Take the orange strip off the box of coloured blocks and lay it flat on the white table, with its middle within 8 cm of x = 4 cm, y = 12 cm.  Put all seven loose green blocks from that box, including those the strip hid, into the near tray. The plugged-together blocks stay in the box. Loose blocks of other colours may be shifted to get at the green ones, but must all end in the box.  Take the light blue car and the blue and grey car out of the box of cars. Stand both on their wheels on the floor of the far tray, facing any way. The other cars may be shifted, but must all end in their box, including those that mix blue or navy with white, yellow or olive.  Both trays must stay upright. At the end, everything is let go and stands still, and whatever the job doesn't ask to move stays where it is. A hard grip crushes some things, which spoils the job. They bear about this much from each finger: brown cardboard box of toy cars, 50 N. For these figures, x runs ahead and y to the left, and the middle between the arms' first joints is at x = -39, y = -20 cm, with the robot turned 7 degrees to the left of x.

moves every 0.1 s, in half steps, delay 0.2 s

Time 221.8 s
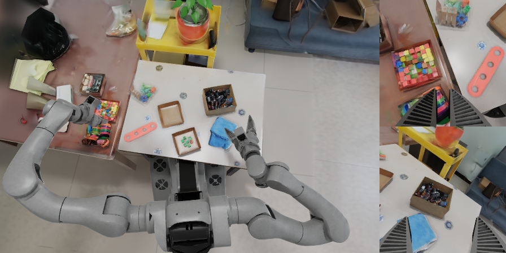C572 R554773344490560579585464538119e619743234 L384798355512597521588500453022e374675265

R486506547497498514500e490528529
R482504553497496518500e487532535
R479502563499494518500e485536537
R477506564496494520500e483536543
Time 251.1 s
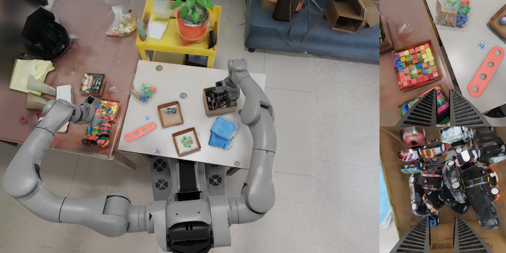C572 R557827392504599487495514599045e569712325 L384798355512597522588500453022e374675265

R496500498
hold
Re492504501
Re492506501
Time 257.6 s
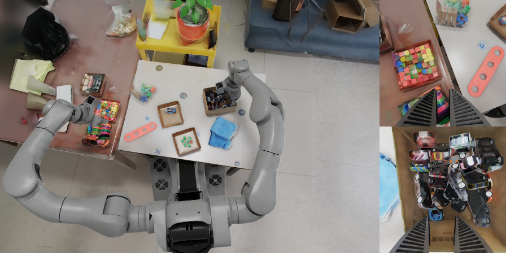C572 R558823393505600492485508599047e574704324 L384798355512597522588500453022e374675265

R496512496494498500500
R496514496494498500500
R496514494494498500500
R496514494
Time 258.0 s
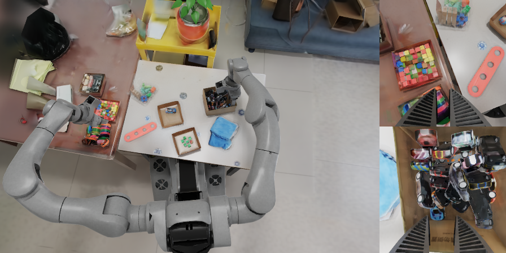C572 R558824392505599488484513598047e571709325 L384798355512597522588500453022e374675265

R496512496
R498510498
R498508498
R496508498e496494502
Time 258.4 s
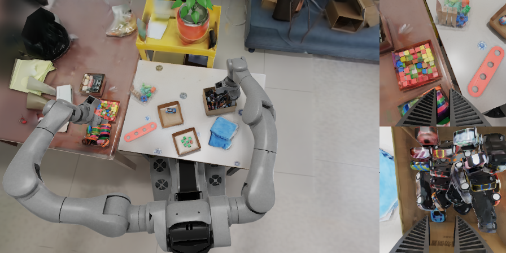C572 R558826392506599486483514598047e570712325 L384798355512597522588500453022e374675265

R496510498e494496502
R496504504
R498504502
R500506500
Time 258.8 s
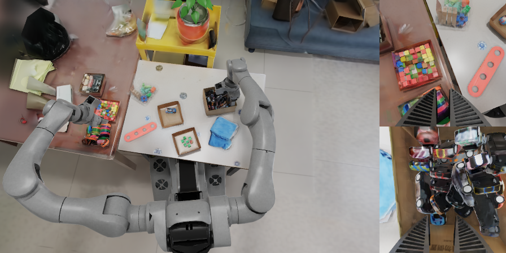C572 R557827391506599486483515597047e569712325 L384798355512597522588500453022e374675265

R500508498
R500510496
R500510496
R500510496
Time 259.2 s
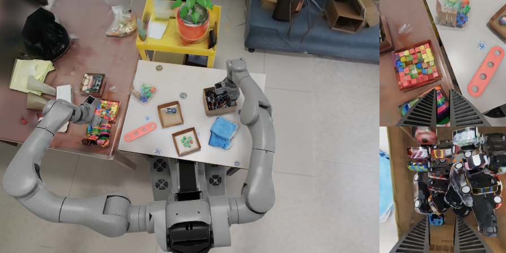C572 R557827392506599486483514597047e569713326 L384798355512597522588500453022e374675265

R500510496
R500508498
R500506498
R500506496
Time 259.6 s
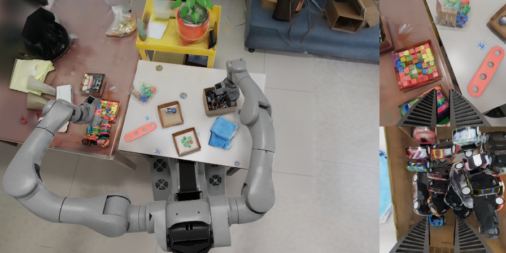C572 R557828392506599486483514597047e569713325 L384798355512597522588500453022e374675265

R500506496
R500504496
hold
hold
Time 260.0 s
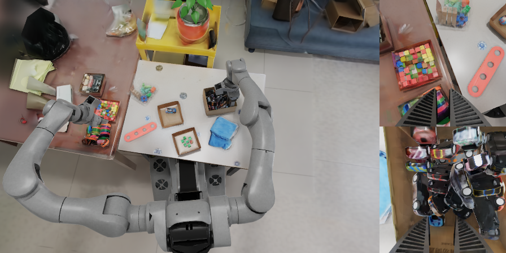C572 R557829391506599486483515597047e569713325 L384798355512597522588500453022e374675265

hold
R500504500510500501495
R500506500520498504495
R500500500500500500492
R500500500500500500492
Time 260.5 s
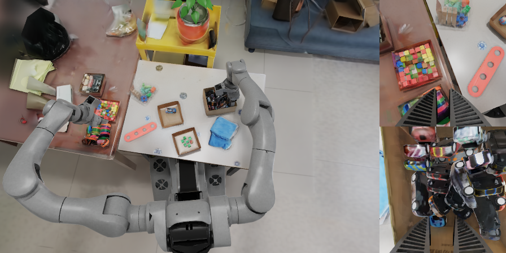C572 R557830392506599489483512598041e569712325 L384798355512597522588500453022e374675265

R500492502500500500492
R500490502500500500492
R500492502502500500492
R500494504502500500492
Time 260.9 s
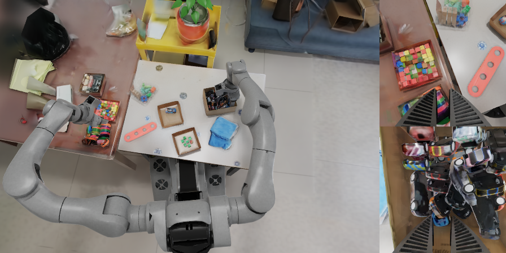C572 R557829391506599488483513598031e570711325 L384798355512597522588500453022e374675265

R502494504500500500495
R502494504500500500495
R498500502500500500506
hold
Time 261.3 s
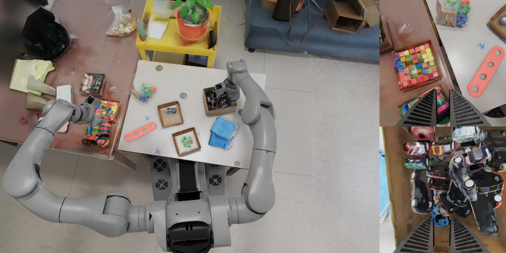C572 R558828392506599488483512598030e570711325 L384798355512597522588500453022e374675265

hold
hold
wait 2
R496494500502500494500
R494488500507498488500
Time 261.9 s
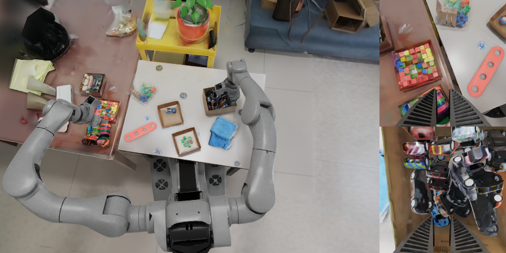C572 R558829392506599488483512598030e569710326 L384798355512597522588500453022e374675265

R500480504509498485500
R502476504509498483500
R504474506510498479500
R504472506508498477500
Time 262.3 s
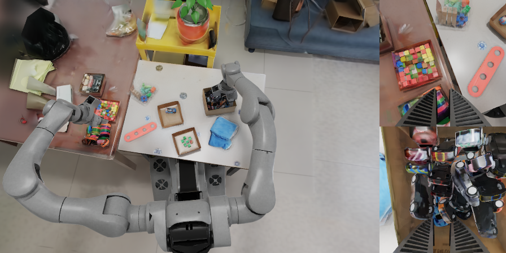C572 R556827391515599493483509598030e566704326 L384798355512597522588500453022e374675265

R504472506508498475500
R504474506510498475500
R504472506510498477500e468494502
R506470506508500479500e472498502
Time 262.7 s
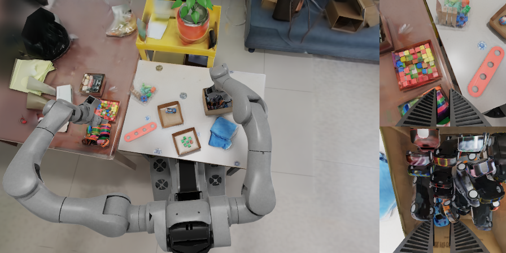C572 R556823391531595498484507598030e559700327 L384798355512597522588500453022e374675265

R504472500503502490500
R502472500
R506472504
R506472504
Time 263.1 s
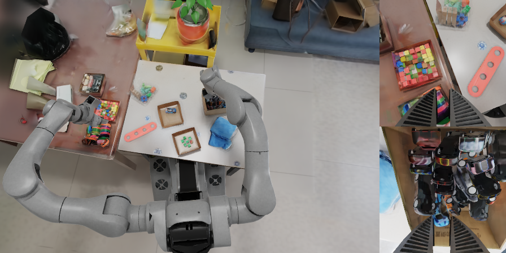C572 R556818391539592501484506599030e555698327 L384798355512597522588500453022e374675265

R506468504
R506472504
R506472504
R506470502500500502500
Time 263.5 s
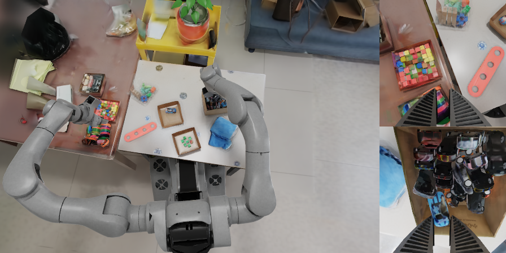C572 R556813392539592501484506599030e555694327 L384798355512597522588500453022e374675265

R506472502
R506472502499500510500
R506470502499500518500
R504464504498500520500
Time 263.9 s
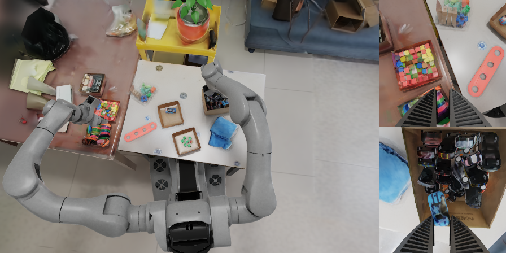C572 R556809391536593500484506598030e558690326 L384798355512597522588500453022e374675265

R500464504498500522500
R500464502496502522500
R502464502496502522500
R500466506498502522500
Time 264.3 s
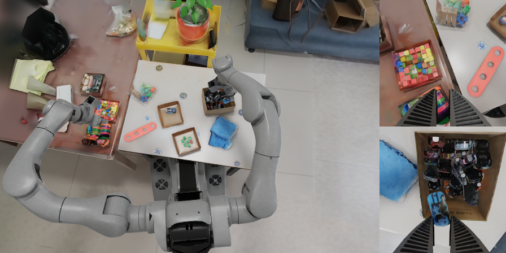C572 R557803391522597498483506598030e567686323 L384798355512597522588500453022e374675265

R500464504498502522500
R502464504498500520500
R502476504499500512500
R500488504
